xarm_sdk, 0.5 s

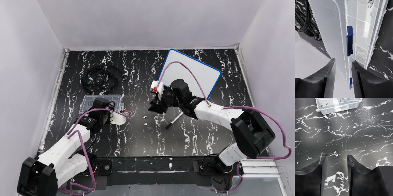R 270 16 122, 23 88 -42, 97 -26 -2, 30. L 258 275 89, 65 0 -76, -76 6 -65, 26. Camera -182 29 957, 51 0 -86, 0 -100 -1
right.set_servo_cartesian([269.8, 15.5, 122.3, -177.3, -64.9, 72.6])
right.set_gripper_position(293)
left.set_servo_cartesian([258.4, 274.8, 88.6, -139.4, 2.4, -92.7])
left.set_gripper_position(253)

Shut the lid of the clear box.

right.set_servo_cartesian([298.1, 82.4, 118.1, -179.1, -60.1, 81.7])
right.set_gripper_position(90)
left.set_servo_cartesian([249.9, 273.7, 79.8, -129.1, 0.7, -90.3])
left.set_gripper_position(256)
